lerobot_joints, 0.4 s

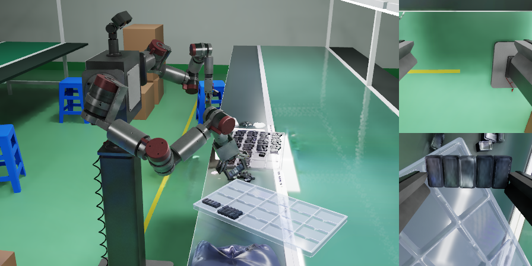R joints 156 -52 -124 -77 72 89 -75, 498 -200 89, 28 46 -84, 83 33 45, 69. L joints 35 48 -65 -113 -79 129 -67, 322 460 134, 1 -3 -100, 1 -100 3, 83. Camera 518 -1835 856, -10 93 -34, 99 11 0
{"right_j1.pos": 155.6, "right_j2.pos": -52.4, "right_j3.pos": -123.8, "right_j4.pos": -77.4, "right_j5.pos": 72.4, "right_j6.pos": 88.6, "right_j7.pos": -75.3, "right_grip.pos": 84, "left_j1.pos": 35.4, "left_j2.pos": 47.8, "left_j3.pos": -65.5, "left_j4.pos": -112.9, "left_j5.pos": -78.7, "left_j6.pos": 128.8, "left_j7.pos": -67.5, "left_grip.pos": 100}

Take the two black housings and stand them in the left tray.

{"right_j1.pos": 156.1, "right_j2.pos": -52.2, "right_j3.pos": -124.9, "right_j4.pos": -77.2, "right_j5.pos": 73.9, "right_j6.pos": 85.7, "right_j7.pos": -79.1, "right_grip.pos": 77, "left_j1.pos": 35.4, "left_j2.pos": 47.8, "left_j3.pos": -65.5, "left_j4.pos": -112.9, "left_j5.pos": -78.7, "left_j6.pos": 128.8, "left_j7.pos": -67.5, "left_grip.pos": 100}
